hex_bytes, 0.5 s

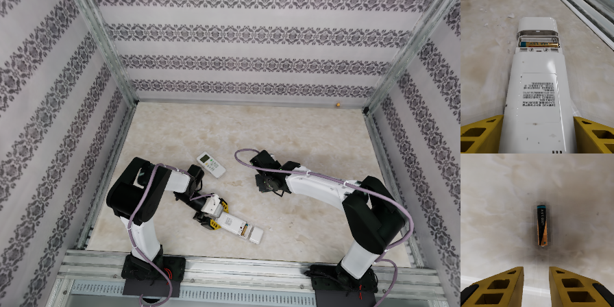R 135 825 391, -2 92 40, 99 -5 16, 20. L -36 860 264, 76 54 -37, -44 -1 -90, 53. Camera 872, -1 85 53, 100 1 0

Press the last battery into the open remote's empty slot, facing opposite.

82188C88480A8237BAC6880080080080080080096D
